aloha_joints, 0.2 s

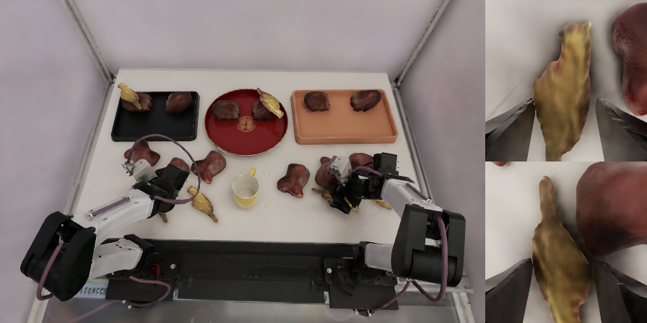R joints -10 74 29 -27 -38 -62, 229 -265 24, 36 57 -74, 85 -53 0, 59. L joints -28 66 23 -29 -43 -62, 202 304 27, 48 50 -72, 70 -71 -3, 58. Camera -179 12 939, 50 2 -87, 3 -100 -1
[-0.490, 1.147, 0.406, -0.498, -0.756, -1.082, 0.67, -0.174, 1.290, 0.500, -0.463, -0.668, -1.077, 0.68]

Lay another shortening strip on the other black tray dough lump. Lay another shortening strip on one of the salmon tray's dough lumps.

[-0.488, 1.152, 0.372, -0.456, -0.756, -1.079, 0.61, -0.176, 1.296, 0.486, -0.438, -0.665, -1.067, 0.62]
